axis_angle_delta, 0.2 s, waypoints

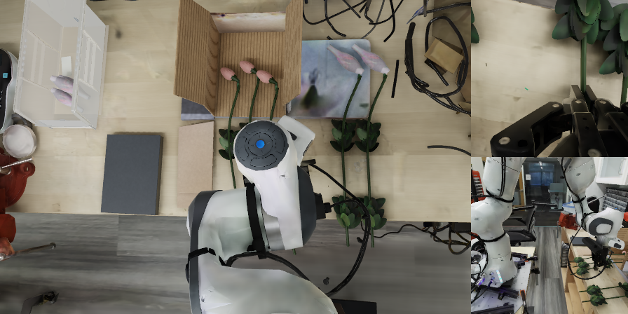R 519 29 24, -8 -3 -100, -19 98 -1, 7. Camera 469 -8 865, 12 15 -98, 2 -99 -15

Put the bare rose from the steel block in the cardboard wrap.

position: 0.8 -0.6 -0.1; rotation: -0.89 -0.03 -0.46 1.0; gripper: 0.6
